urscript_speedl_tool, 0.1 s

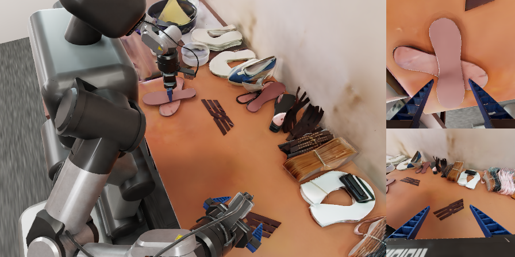R 135 723 252, 56 59 58, 72 0 -70, 101. L -106 918 880, 1 100 -2, 17 -2 -99, 84. Camera 958, 0 80 59, 100 0 0

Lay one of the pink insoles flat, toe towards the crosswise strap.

speedl(in_tool([0.000, 0.000, 0.000, 0.00, 0.00, 0.00]), a=5) # right
rq_move(0) # right
speedl(in_tool([0.001, 0.001, 0.014, 0.00, 0.00, 0.00]), a=5) # left
rq_move(41) # left
